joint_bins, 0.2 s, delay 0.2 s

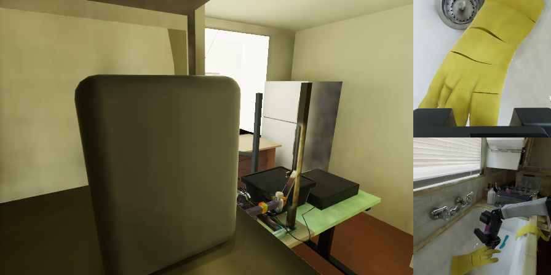R joints -8 152 124 -57 -14 -69, 498 -70 108, 12 23 -97, 88 -48 -1, 20. Camera 710 864 958, -46 -85 -26, -88 48 0

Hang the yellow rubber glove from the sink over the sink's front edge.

128 128 128 128 128 128 0
